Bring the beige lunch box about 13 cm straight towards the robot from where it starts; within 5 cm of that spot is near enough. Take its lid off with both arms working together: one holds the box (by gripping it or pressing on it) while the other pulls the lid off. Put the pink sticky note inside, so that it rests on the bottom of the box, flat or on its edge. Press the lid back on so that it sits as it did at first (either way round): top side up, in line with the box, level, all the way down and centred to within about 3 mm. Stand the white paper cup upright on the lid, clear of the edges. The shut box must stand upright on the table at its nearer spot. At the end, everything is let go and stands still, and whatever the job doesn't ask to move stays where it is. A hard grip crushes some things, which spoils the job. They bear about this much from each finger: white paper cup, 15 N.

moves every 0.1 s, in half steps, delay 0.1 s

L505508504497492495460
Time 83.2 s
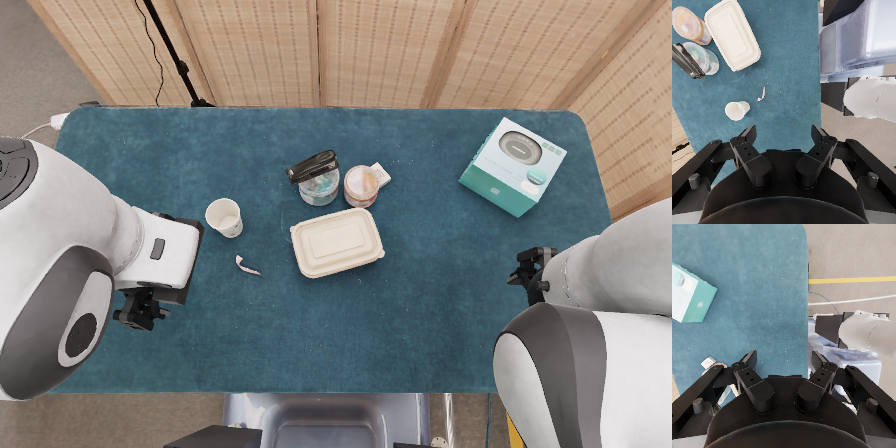C568 R567640273502600500492500400085e555557155 L443640286498600503486502401085e431556168

L509516507492484491460
L517532514485474483460
L522540520483466479460
L527548524480458474460
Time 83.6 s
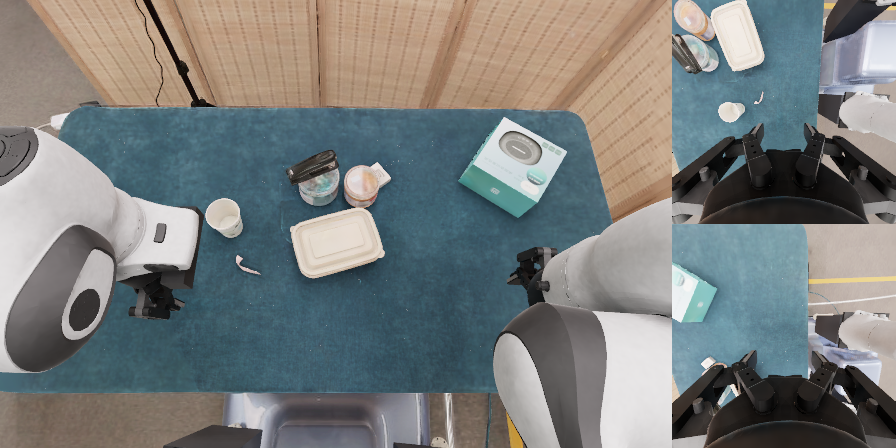C568 R567640273502600500492500400085e555557155 L447646288509599494504494400053e431553176

L530552526477452471467
L533552526475452470477
L532554528475452470486
L533552526476452469495
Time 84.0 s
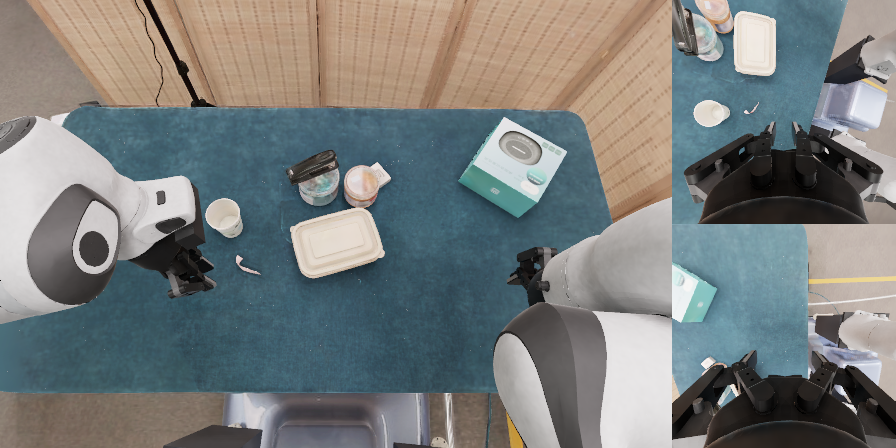C568 R567640273502600500492500400085e555557155 L453657292534593485535472411021e432549192

L532552528476452469500
L533554529477452471500
L533554529477452471500
L533554529478450470500
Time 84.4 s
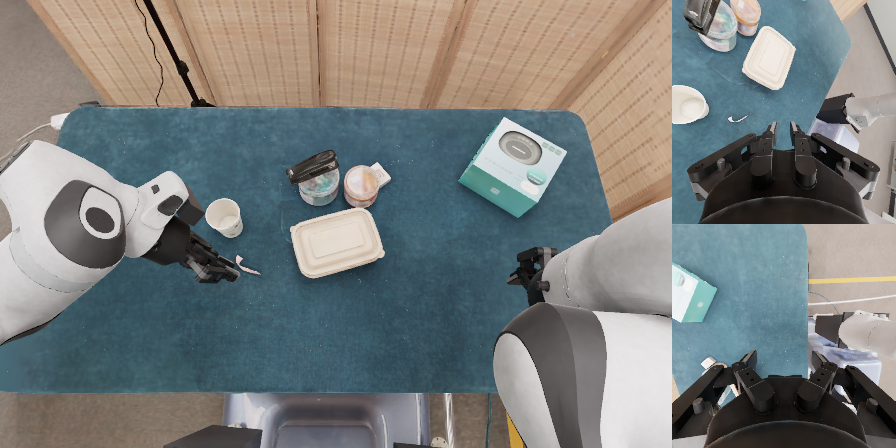C568 R567640273502600500492500400085e555557155 L459668297558580486555448435021e432549209

L532554528478450470500
L532554528477452471500
L533554529477452471500
L532554530478450470500
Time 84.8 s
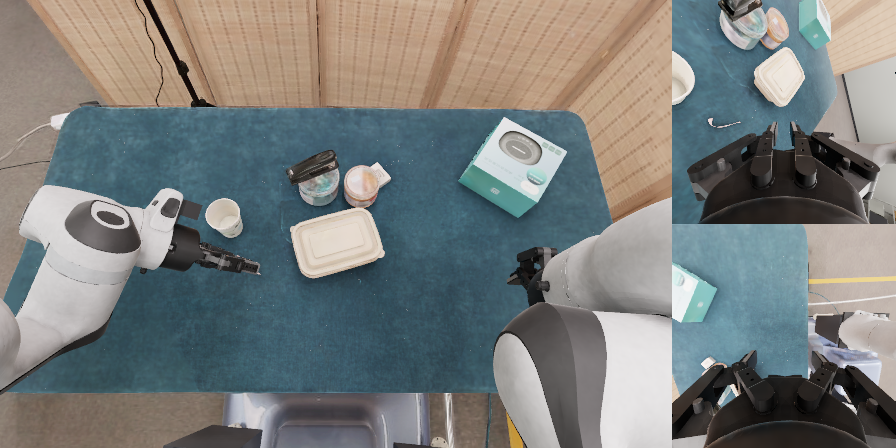C568 R567640273502600500492500400085e555557155 L466679303577564498560427468021e433551224

L530552529478450470500
L529550525480454471500
L529548525480458474500
L522536520485468480500
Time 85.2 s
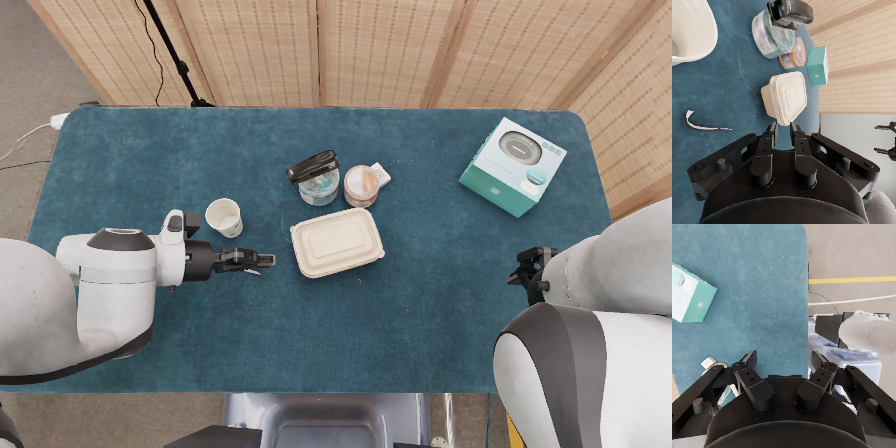C568 R567640273502600500492500400085e555557155 L472690308586548518548412501021e434556237

L516526515490478487500
L507512513495486491500
L504510508496488492500
L502508504498494496500
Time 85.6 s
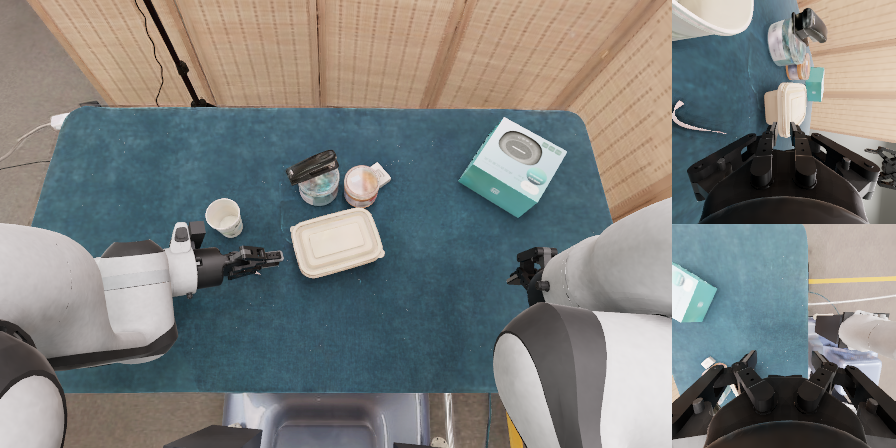C568 R567640273502600500492500400085e555557155 L474693310587542526541409512021e435559243

L502504501
hold
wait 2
L516508505
L532516508500502500500
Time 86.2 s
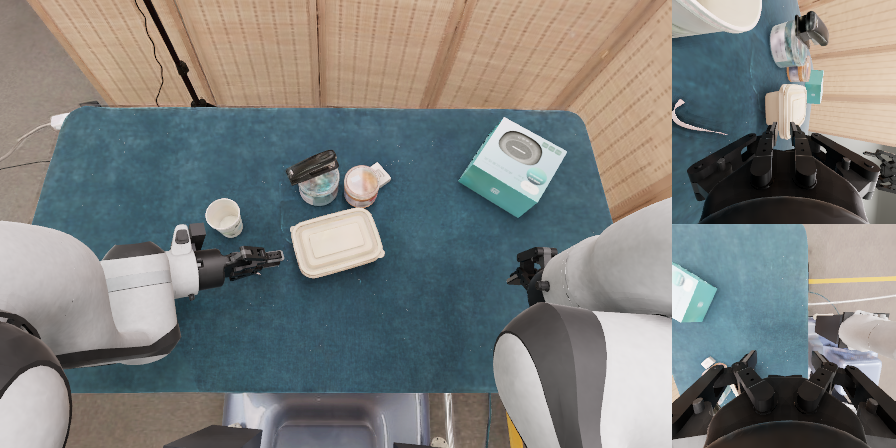C568 R567640273502600500492500400085e555557155 L475694310587542527540409512021e435560245

L534518509
L527514508
L517504508
L519502505
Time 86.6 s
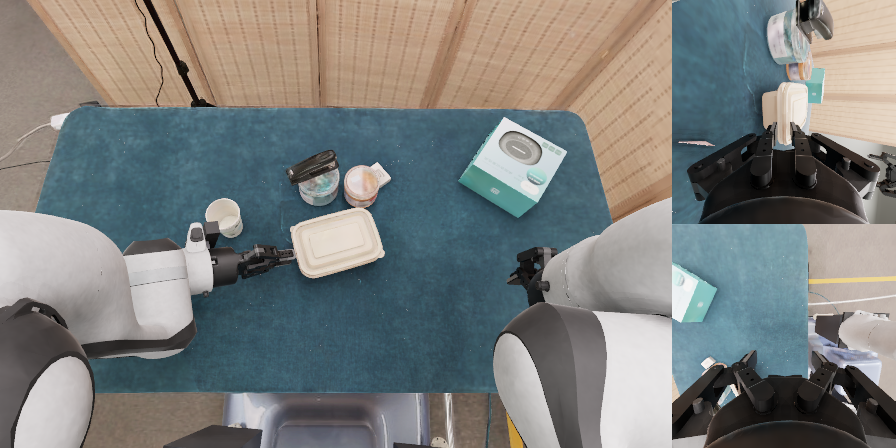C568 R567640273502600500492500400085e555557155 L481696312587542526540409512021e437562247

L521502506
L519502508
L511504506
L505504504
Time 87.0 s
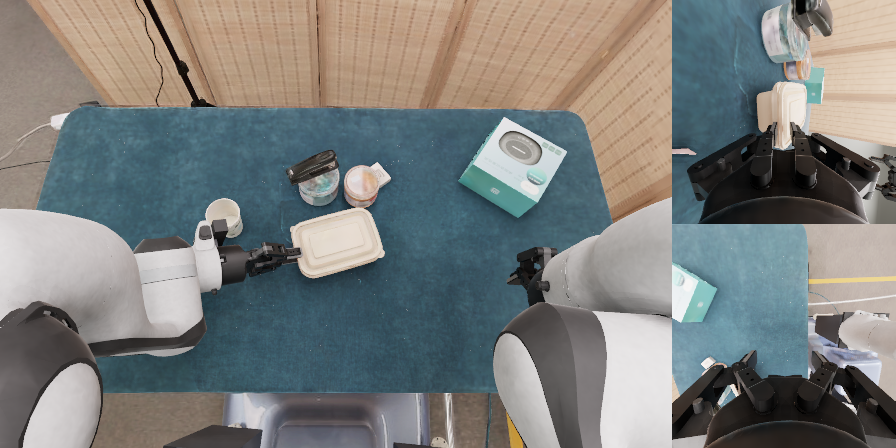C568 R567640273502600500492500400085e556556155 L484696313587542526540409512021e438562248

R492516507501498506500 L500504500499500502479
R483532515500496510500 L502502501500500500479
R470558525499494517500 L502502501500500500483
R463570534498492522500 L503502500500500500490
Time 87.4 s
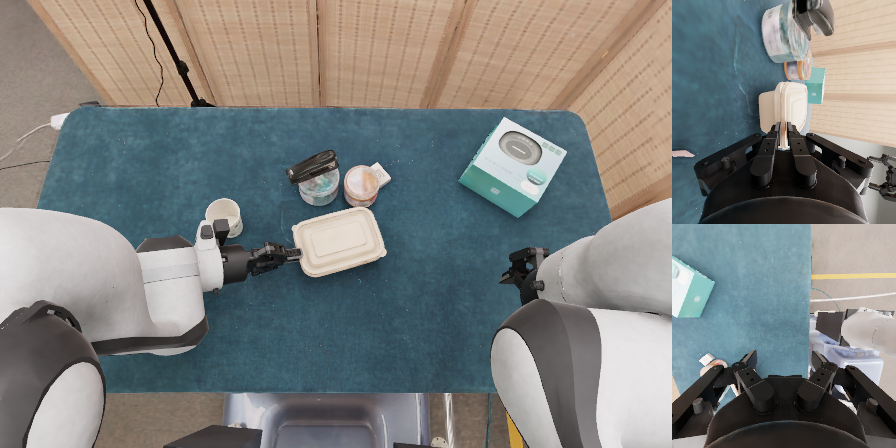C568 R564646275496600499495499400085e557555160 L484696313587542526540409512009e438562248

R456582539500490526500 L501504480500500500491
R454586542500490528500 L499504459500500500491
R451590543500490528500 L497502433500504500491
R452588544500488528500 L492500427499506502491
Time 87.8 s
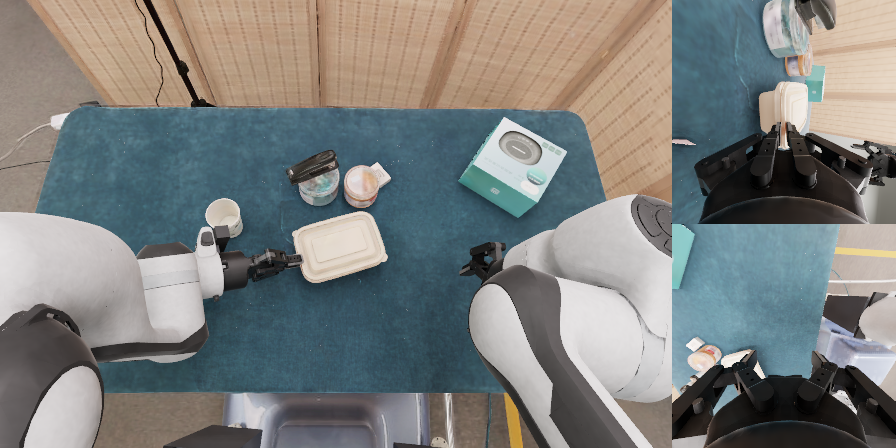C568 R555664282477597498502498400085e561550177 L485697306587542525540409512009e438561246

R452586544500488528500 L489500427500510500491
R454582545500490528500 L489498427500512500491
R462568539500492523500 L490498429500514500492
R470556532501494518500 L489498430502514501492
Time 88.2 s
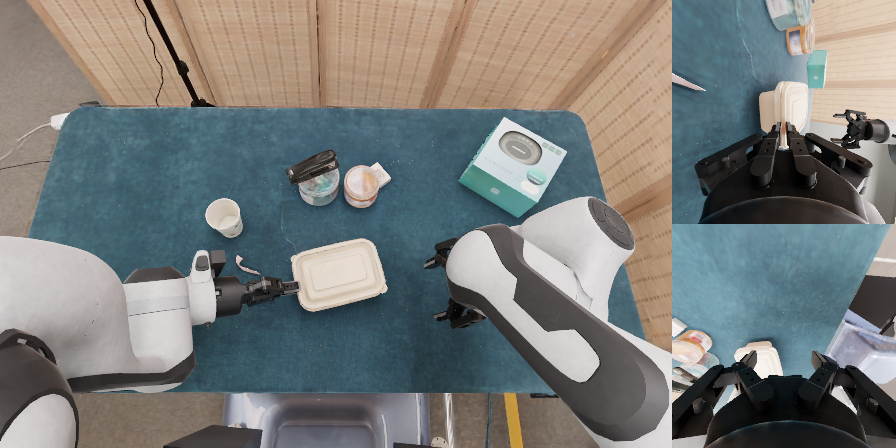C568 R546681290459591495510499401085e562549199 L483697291589542518541409509008e437558242

R478534521500496513500 L492498445500510500492
R487524513500496510500 L492500458500506500492
R492510507 L496498479
R496502505 L496498492
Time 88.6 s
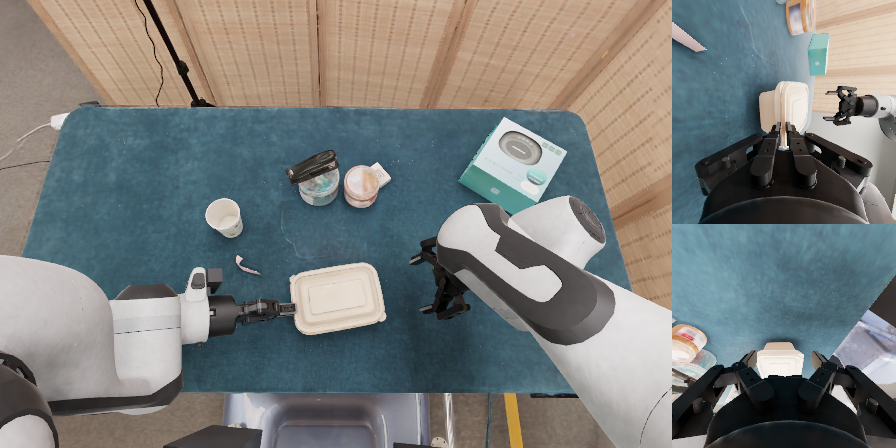C568 R542686293453588494513500401085e560551210 L482697283590542513542409506008e436557239

hold
hold
hold
R487518500500500500470
R476536501500500500470
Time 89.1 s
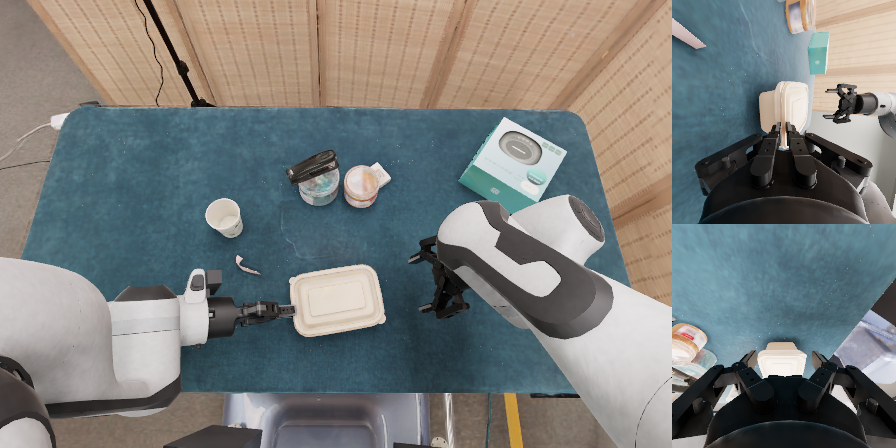C568 R542686293453588494513500401081e559551213 L482697283590542513542409506008e435557239

R463560501501498498474
R458568505501496498483
R465552505500498500492
R475536506
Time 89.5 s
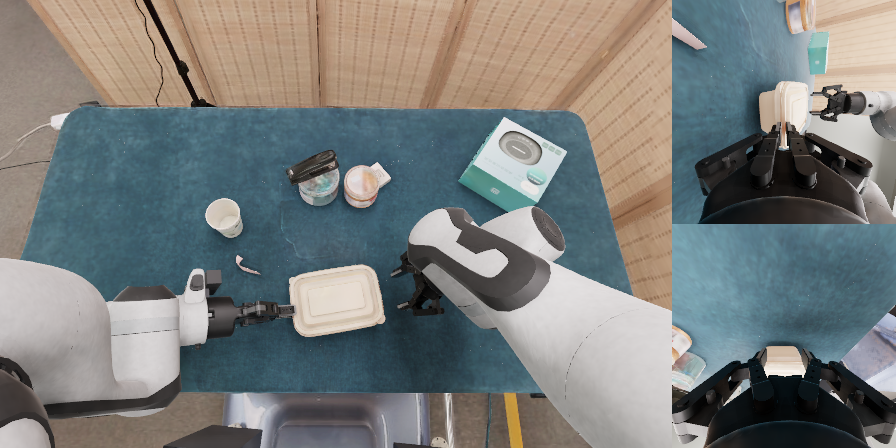C568 R534699293454588492515499401055e556554220 L481697283590542513542409506008e435557239

R480514502
R476508499
R477506497
R484506498
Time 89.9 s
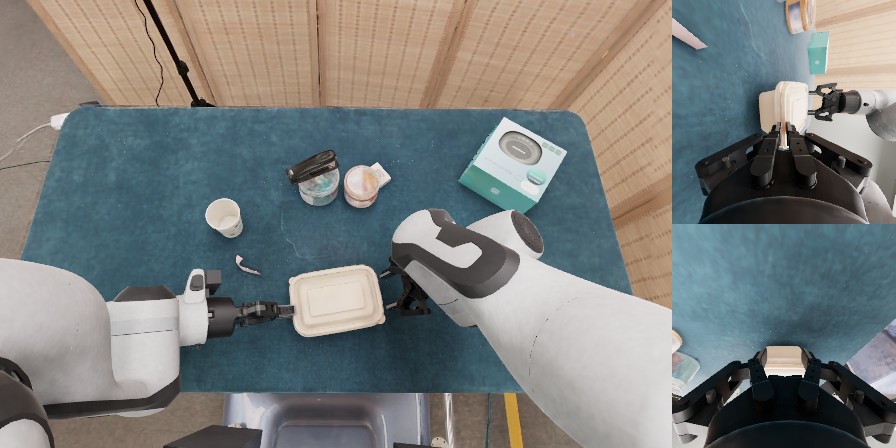C568 R529701293453588493515500401055e554555223 L481697283590542513542409506008e435557239

R494504501
R497502500
R497502500
R497502500
R497502500
R497502500
R497502500
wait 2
L503498500496500499492
L503496500491500498492
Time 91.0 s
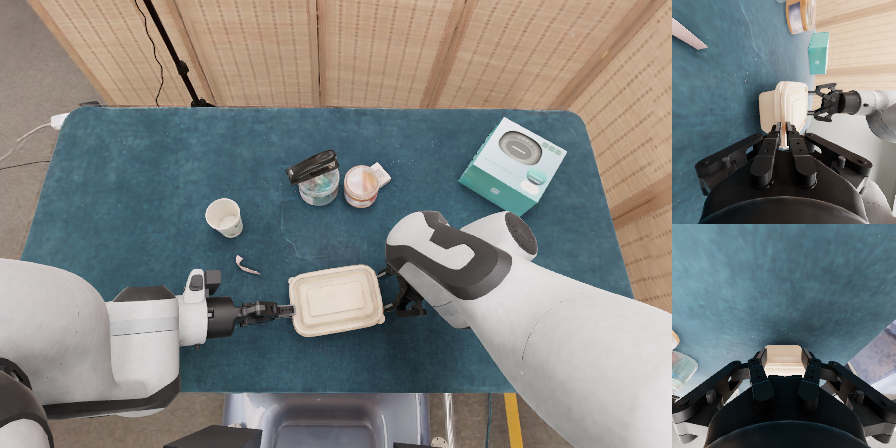C568 R529701293454588493515500401055e553555223 L481697283590542513542409507008e435557239

L502492501488502498492
L502490501487502497492
R496502499 L502490501482500496492
L500490500480500497492
